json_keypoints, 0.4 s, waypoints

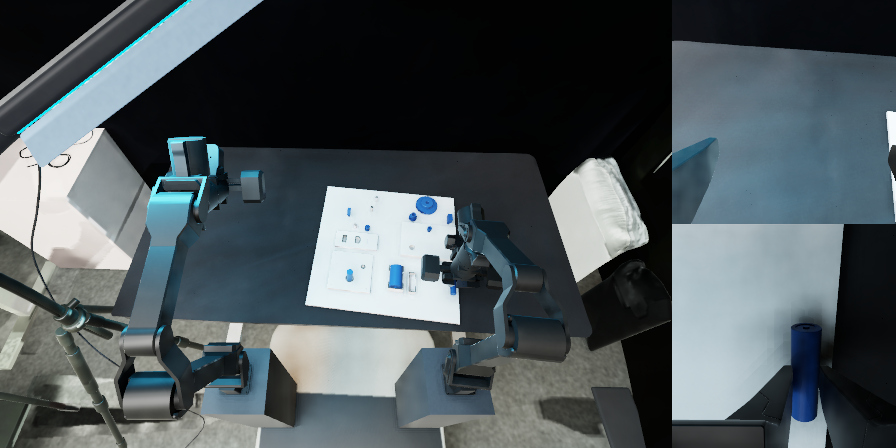R 220 -274 25, 0 0 -100, -14 -99 0, 11. L 352 252 284, 78 0 -63, 0 -100 0, 86. Camera -134 4 867, 54 2 -84, 0 -100 -2
{"right": {"points": [220.6, -274.3, 145.0, 222.4, -258.5, 25.1, 218.0, -289.2, 25.0]}, "left": {"points": [258.7, 251.3, 359.8, 352.0, 198.9, 284.0, 351.6, 304.7, 284.2]}}

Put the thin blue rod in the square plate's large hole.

{"right": {"points": [222.0, -274.0, 157.3, 222.4, -263.9, 37.3, 219.5, -283.7, 37.3]}, "left": {"points": [258.5, 251.3, 359.7, 352.0, 198.9, 284.1, 351.6, 304.7, 284.2]}}
